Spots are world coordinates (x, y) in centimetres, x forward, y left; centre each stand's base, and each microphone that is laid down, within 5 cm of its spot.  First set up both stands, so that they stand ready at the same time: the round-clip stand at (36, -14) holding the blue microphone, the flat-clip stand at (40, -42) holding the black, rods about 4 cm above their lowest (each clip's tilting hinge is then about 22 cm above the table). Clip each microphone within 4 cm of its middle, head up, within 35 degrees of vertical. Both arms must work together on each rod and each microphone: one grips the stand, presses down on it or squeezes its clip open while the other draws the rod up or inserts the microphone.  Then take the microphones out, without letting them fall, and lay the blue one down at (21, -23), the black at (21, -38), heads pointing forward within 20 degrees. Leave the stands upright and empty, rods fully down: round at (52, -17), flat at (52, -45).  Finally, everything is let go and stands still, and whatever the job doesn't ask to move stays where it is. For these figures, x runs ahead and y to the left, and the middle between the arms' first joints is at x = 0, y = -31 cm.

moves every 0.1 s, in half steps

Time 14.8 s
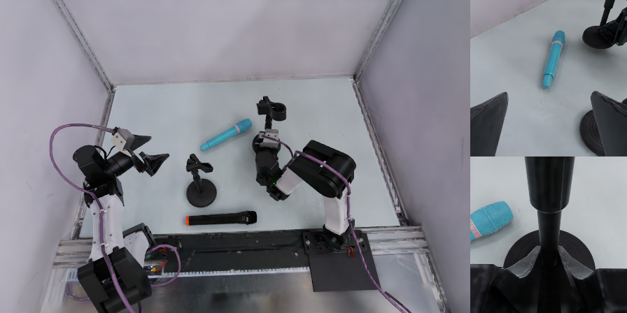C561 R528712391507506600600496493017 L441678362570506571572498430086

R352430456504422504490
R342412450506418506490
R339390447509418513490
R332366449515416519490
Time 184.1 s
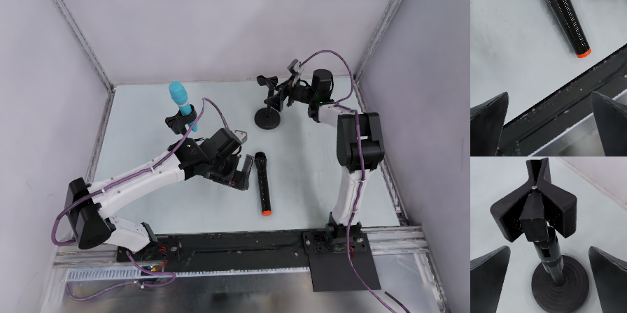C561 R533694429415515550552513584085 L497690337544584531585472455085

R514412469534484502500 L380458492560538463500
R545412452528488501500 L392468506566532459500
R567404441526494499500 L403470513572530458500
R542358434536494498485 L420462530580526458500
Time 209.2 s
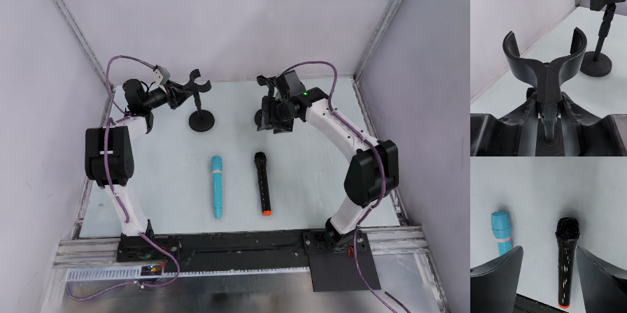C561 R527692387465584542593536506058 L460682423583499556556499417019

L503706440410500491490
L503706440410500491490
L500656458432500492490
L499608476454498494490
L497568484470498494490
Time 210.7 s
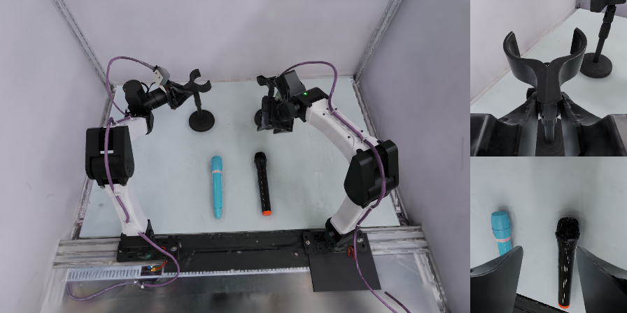C561 R527692387465584542593536506058 L460682424583498556556500417019

L496508496
L496508496
L496506498
L496506498
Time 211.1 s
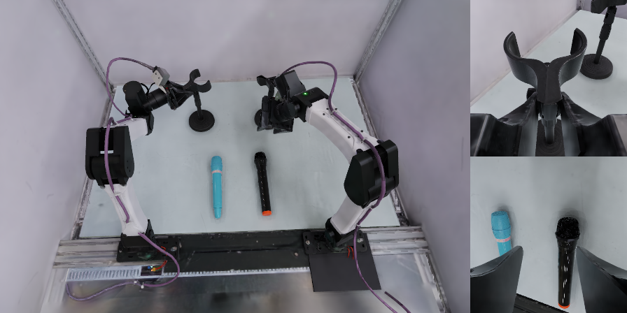C561 R527692387465584542593536506058 L460682423582497557557499418019

L498506498
L498506498
L498506498
L498506498
L500506498
L500506498
L500506496
L500506498
L502502498498500500540
L500498498500500500540
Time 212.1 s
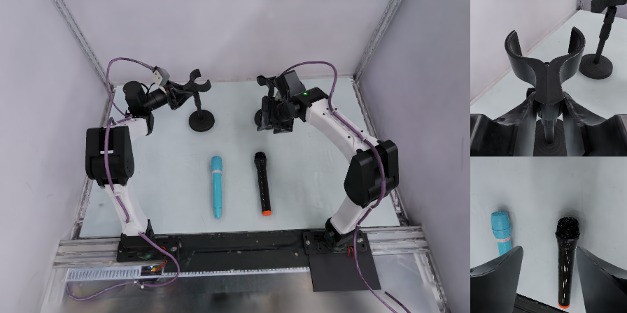C561 R527692387465584542593536506058 L460683423582498557557498418041

L500498498500500500540
L500486502506502500528
L499450512522500503526
L497426516534500504517
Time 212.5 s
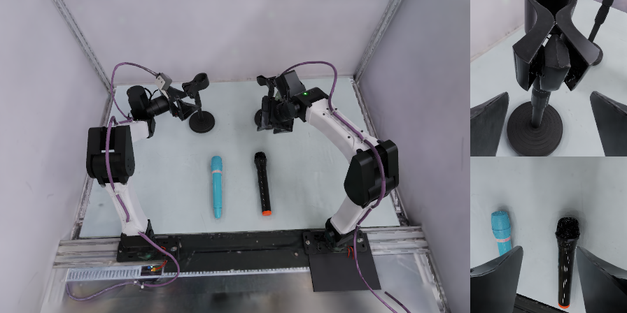C561 R527692387465584542593536506058 L460692421583505556556484419085

L501422512536502504500
L502420508538506504500
L486428495534506504500
L469440484528504503500
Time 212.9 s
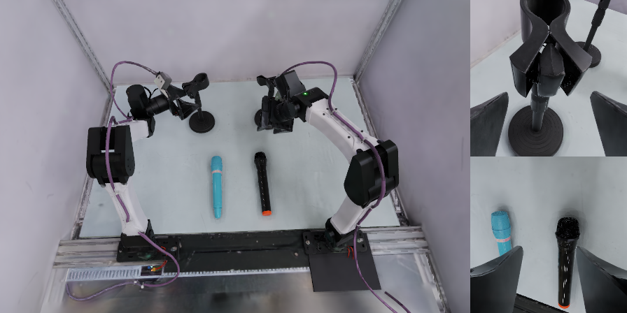C561 R527692387465584542593536506058 L461690420584503554554487417085

L425454478512484503500
L379468476498462502500
L361448469492444506500
L366426467491434510500
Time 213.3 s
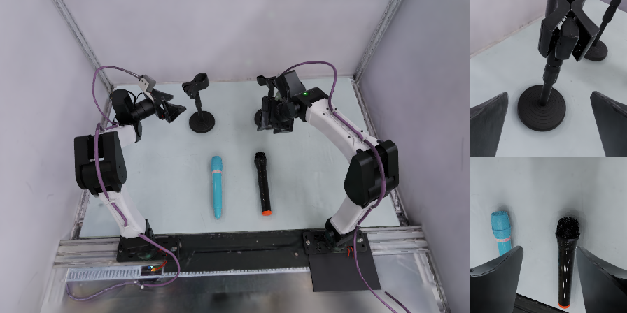C561 R527692387465584542593536506058 L446687416575507566566481427085

L392392458503438512500
L411374449513444517500
L430394456517456515500
L444422465517466513500
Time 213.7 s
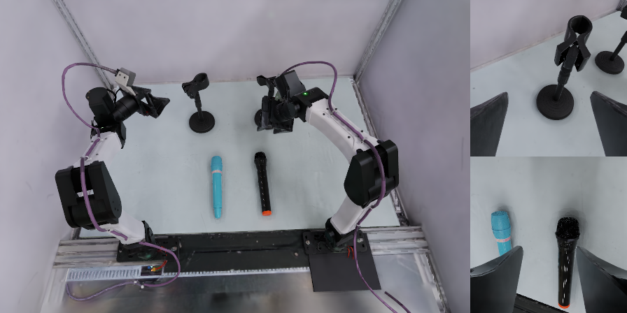C561 R527692387465584542593536506058 L435669407558507581581487444085

L461464484511478511500
L470490496508484508500
L476494503508488506500
L478490505510490509500
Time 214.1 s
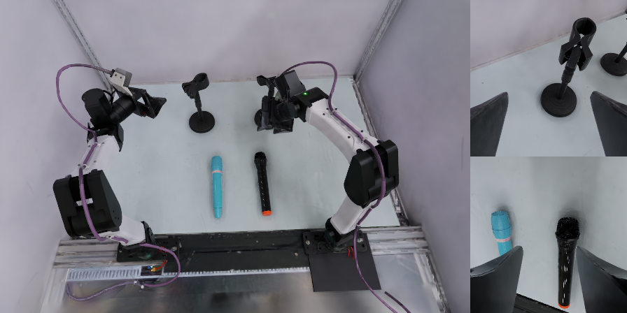C561 R527692387465584542593536506058 L433668406553509584584486448085

L480486505512492509500
L480482503514494509500
L484482503514494507500
L488482501512496505500
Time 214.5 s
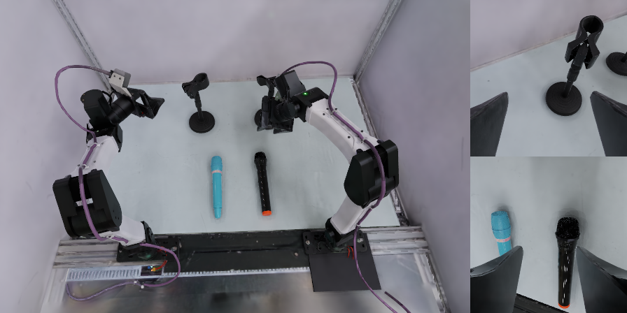C561 R527692387465584542593536506058 L431668406551509586586488450085

L496480502510498505500
L500480500508500502500
L500486500506500502500
L500492500
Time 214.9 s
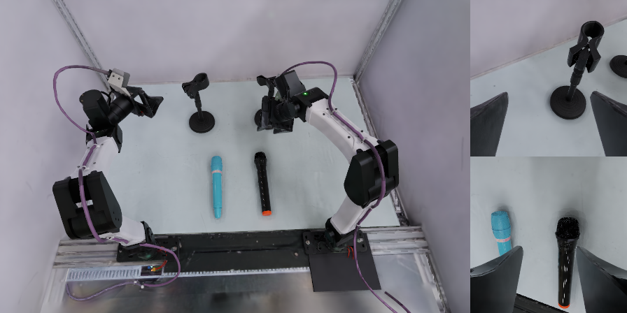C561 R527692387465584542593536506058 L431666406550506586586492450085

hold
hold
hold
hold
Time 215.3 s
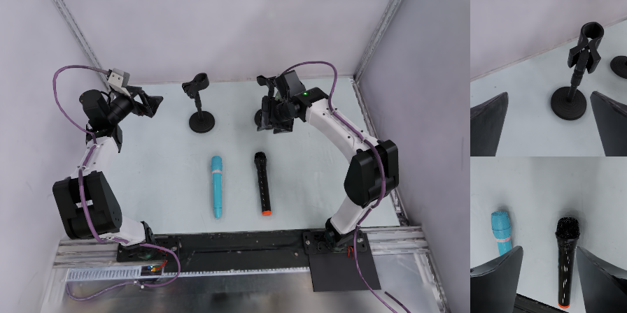C561 R527692387465584542593536506058 L431666406550506586586493450085

hold
hold
hold
hold
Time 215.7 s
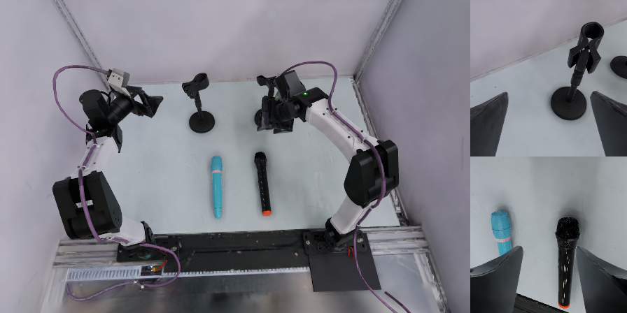C561 R527692387465584542593536506058 L431666406550506586586493450085

hold
hold
hold
hold
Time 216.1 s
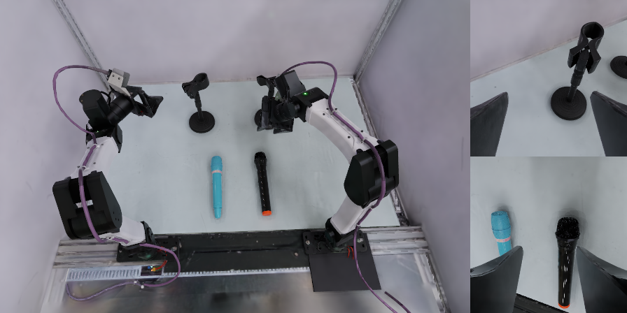C561 R527692387465584542593536506058 L431666406550506586586493450085

done
